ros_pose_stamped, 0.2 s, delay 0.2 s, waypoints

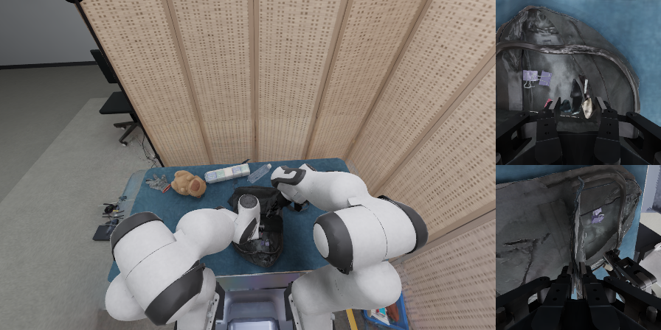R 343 -86 153, -24 52 -82, -91 17 37, 6. L 260 11 101, -1 -1 -100, -7 100 -1, 41. Camera -114 -11 1091, 64 3 -77, 1 -100 -3
right_pose: {position: {x: 0.3428, y: -0.0861, z: 0.1533}, orientation: {x: -0.576, y: 0.761, z: 0.292, w: 0.062}}
right_gripper: {position: 0.0059}
left_pose: {position: {x: 0.2599, y: 0.0111, z: 0.1014}, orientation: {x: 0.033, y: -0.999, z: 0.004, w: 0.003}}
left_gripper: {position: 0.0407}

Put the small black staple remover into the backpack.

right_pose: {position: {x: 0.3428, y: -0.0855, z: 0.1534}, orientation: {x: -0.576, y: 0.761, z: 0.292, w: 0.062}}
right_gripper: {position: 0.0001}
left_pose: {position: {x: 0.2622, y: -0.0091, z: 0.0895}, orientation: {x: -0.011, y: -1.000, z: 0.002, w: 0.001}}
left_gripper: {position: 0.0008}
